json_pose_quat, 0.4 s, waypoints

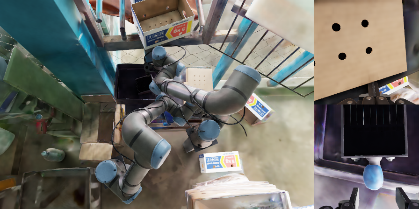R 455 -183 720, 0 0 -100, 99 -17 0, 55. L 124 -356 614, -18 -29 -94, -50 -80 34, 0. Camera -101 50 2031, 28 -11 -95, -36 -93 0
{"right": {"position": [0.455, -0.183, 0.720], "rotation": [0.001, -0.764, -0.645, 0.001], "gripper": 0.055}, "left": {"position": [0.124, -0.356, 0.614], "rotation": [0.166, 0.947, -0.270, -0.050], "gripper": 0.000}}

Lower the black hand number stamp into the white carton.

{"right": {"rotation": [0.000, -0.764, -0.645, 0.007]}, "left": {"position": [0.128, -0.355, 0.614], "rotation": [0.166, 0.947, -0.271, -0.050]}}
